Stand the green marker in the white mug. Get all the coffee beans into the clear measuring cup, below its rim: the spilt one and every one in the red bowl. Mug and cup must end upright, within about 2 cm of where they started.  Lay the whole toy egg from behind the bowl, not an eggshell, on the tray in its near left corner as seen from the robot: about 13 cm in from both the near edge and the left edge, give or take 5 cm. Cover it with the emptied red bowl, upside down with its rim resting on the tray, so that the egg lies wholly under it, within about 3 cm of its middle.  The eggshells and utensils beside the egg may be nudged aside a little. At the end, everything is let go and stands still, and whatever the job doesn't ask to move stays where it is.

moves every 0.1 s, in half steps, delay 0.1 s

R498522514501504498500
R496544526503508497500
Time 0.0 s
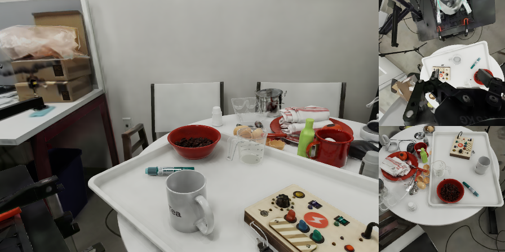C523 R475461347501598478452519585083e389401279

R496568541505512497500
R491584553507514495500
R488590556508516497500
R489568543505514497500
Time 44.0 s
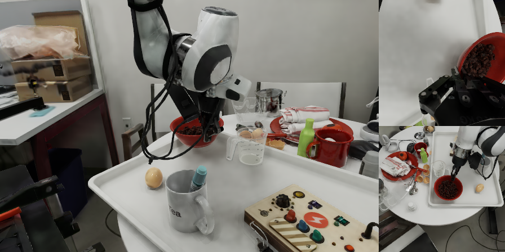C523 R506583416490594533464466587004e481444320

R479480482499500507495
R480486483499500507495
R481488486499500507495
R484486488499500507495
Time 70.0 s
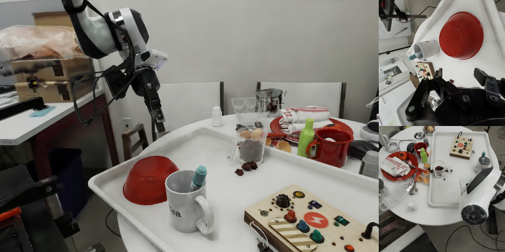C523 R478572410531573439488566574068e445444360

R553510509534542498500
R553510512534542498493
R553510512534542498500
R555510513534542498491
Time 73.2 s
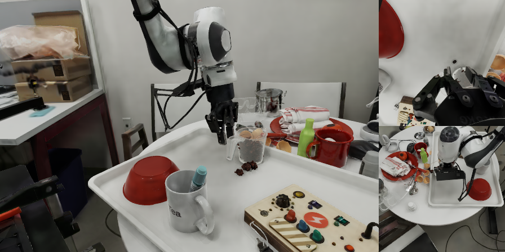C523 R521587418511599492562499578036e466448346

R497494497
R497494495
R498494493
R498494493
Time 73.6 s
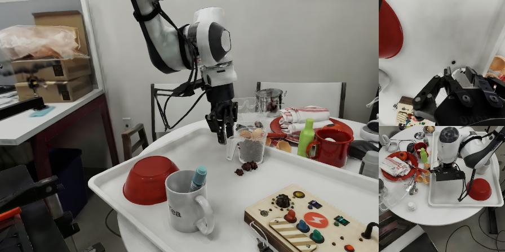C523 R521587418511599492561499579036e466448346

R498494493
R500494494
R498494496
R498494496
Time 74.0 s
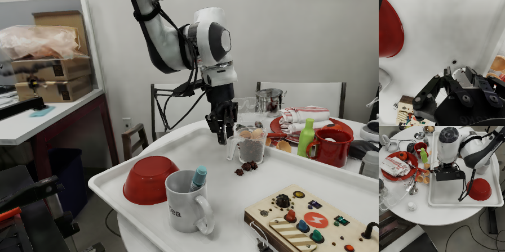C523 R521587418511599492561500579036e466448346

R497494497
R497496497
R497498497
R495500496
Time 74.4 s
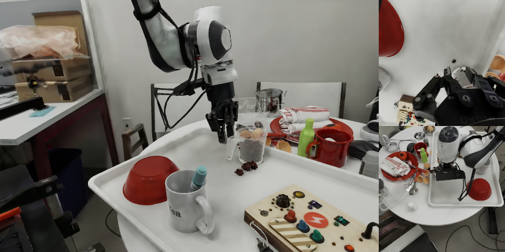C523 R521586418511599492561500579036e466448346

R495502496
R497500497
hold
hold
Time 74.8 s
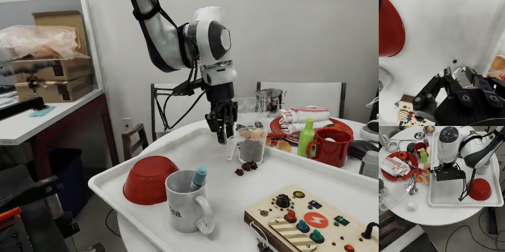C523 R521587418511599491561500579036e466447346

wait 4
R504522501503502503495
R508544499506502508495
R511564499506500508495
R514580502508500507500
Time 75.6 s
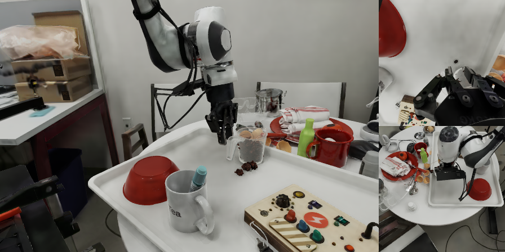C523 R520588416509599491562502578031e467449346

R515576513509500505500
R514568520509500502500
R516552524509500502500
R514540526508500499500
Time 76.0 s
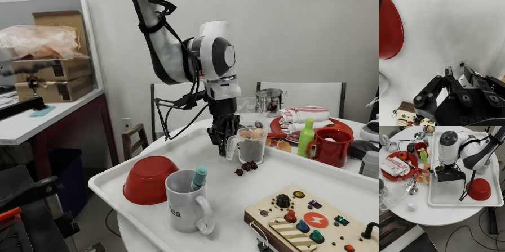C523 R521596414507599491562503578030e469453346

R516530524508500499500
R514524523507498501500
R514522520506498500500
R513520519506500500500
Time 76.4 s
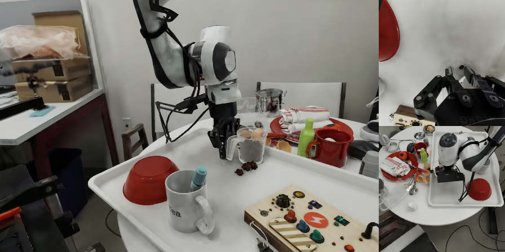C523 R521598415507599492562502578030e469455346

R511520518506500500500
R511520518
R510518516506500500470
R507514514504500501470
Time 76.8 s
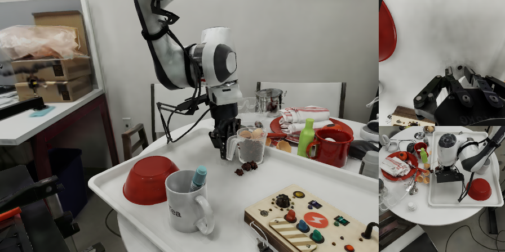C523 R522599416507600493562501579029e470456347

R503508508504500501473
R500502506502500501482
R499502502500500500489
R496502499500500500489
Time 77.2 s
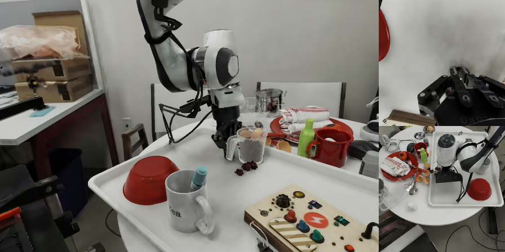C523 R523600417507600495562500578010e471458347

R494502498500498500489
R494500498
R495500496
R495500496
R495500496
R495484496
R494468498
R493444499
R494420498
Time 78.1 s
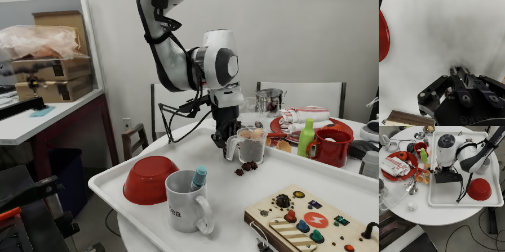C523 R522600418506600496562500579010e471458346

R497408495
R495408488
R493424481494502500490
R491442476493502502490
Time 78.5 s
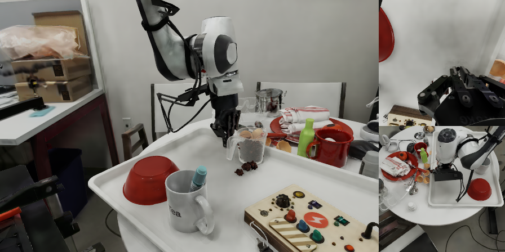C523 R523592421507600498561497579010e470453345

R491458476493502502490
R493468478493502502490
R493474478493502502490
R494474479493502502490
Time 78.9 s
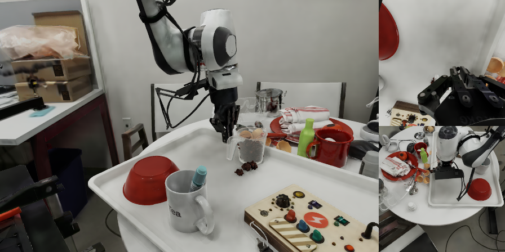C523 R522589420507600498561497579010e469450344

R496474480493502502490
R497472482493502502490
R498474485494502500490
R497480492
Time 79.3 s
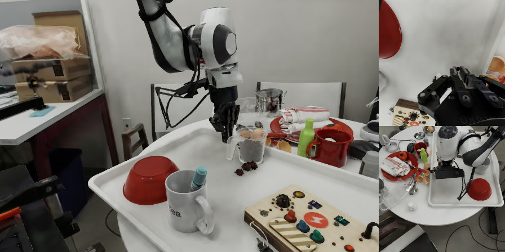C523 R522587419507600496561499579010e469449344

R495490496
R496500499
R497504500
R499506502
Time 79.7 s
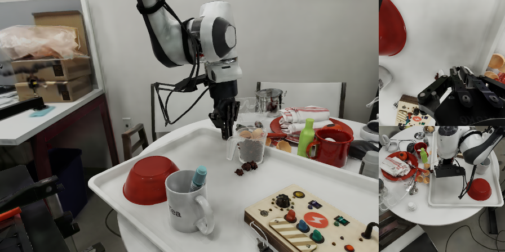C523 R522585417507600495561500579010e468446343

R502504504
R503504505
R503504505
R503504505
R503504505
R503504505
R503504505
R505504504
R505504504
R505504504
R505504504
R505504504
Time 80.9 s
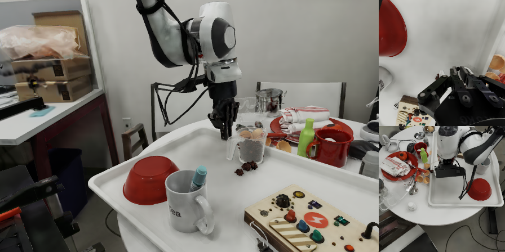C523 R521585418507600495561500579010e468447343

R503504503
hold
hold
hold
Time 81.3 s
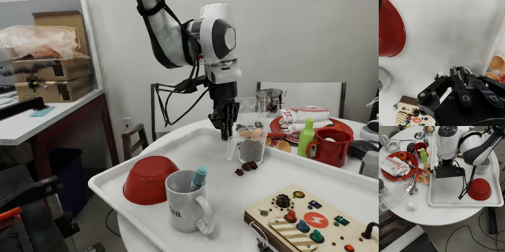C523 R521586418507600495562500579010e468447344

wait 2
R500478500
R500456500
R497418500
R494384498
R516392485500500506490
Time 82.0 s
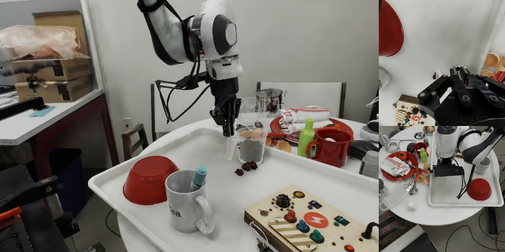C523 R523581420508600496562498578010e468446343

R536414468501498511490
R543446460501496514490
R557482457502494515490
R564506463504494517490
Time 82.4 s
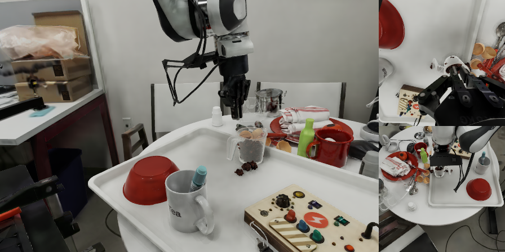C523 R531569417506600498564497577010e468441339

R550512477504492514490
R529532491502492513490
R508546499502494510490
R496540505501494508490
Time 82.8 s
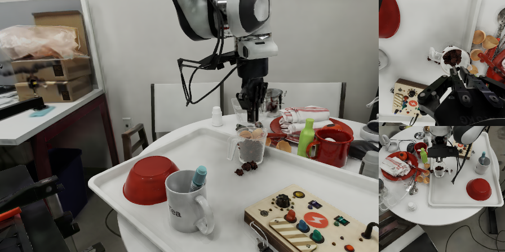C523 R538572414503600500564498577010e472444336

R493540505501494508490
R498534506500494506490
R499530504502494504490
R499524504502492504490
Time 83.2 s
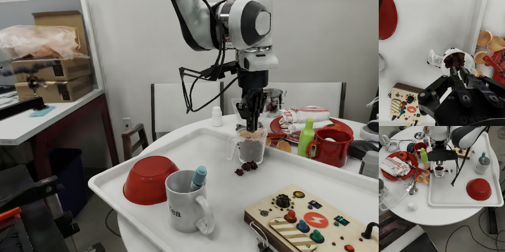C523 R538578414501600499564500577010e474448337

R500520506503492503490
R502518507502492501490
R502518507502494501490
R502518504502494501490
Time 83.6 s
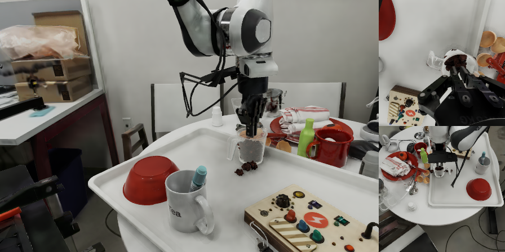C523 R537582414500600499564501577010e475451338

R502520504502494501490
R503518503503494500490
R505512504503492500490
R506506502503492500490
